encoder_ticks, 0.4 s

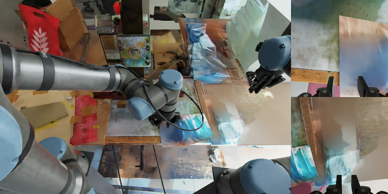R joints -75 -65 -120 -85 91 14, 333 -395 237, 0 0 -100, 1 -100 0, 18. L joints -133 -93 -126 -53 89 -56, 216 -39 68, 0 0 -100, 22 -98 0, 39. Camera -138 -6 739, 61 8 -79, 12 -99 -1
1194,1304,680,1075,3086,2212,18,534,990,618,1447,3063,1411,39

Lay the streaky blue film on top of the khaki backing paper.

1194,1304,680,1076,3086,2212,18,540,932,573,1551,3063,1417,31
